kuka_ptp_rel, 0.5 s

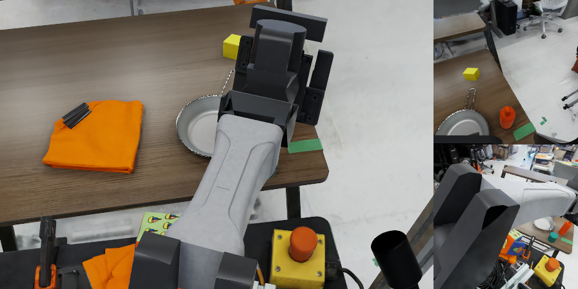R joints -22 122 105 -15 0 1, 553 -222 164, 79 -32 -52, -38 -92 0, 74. Camera 5 -72 819, 58 -6 -81, -10 -100 0

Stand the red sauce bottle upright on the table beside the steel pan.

PTP_REL {A1 -0.01, A2 0.08, A3 0.38, A4 -0.34, A5 0.00, A6 0.00}
GRIP(73.4)
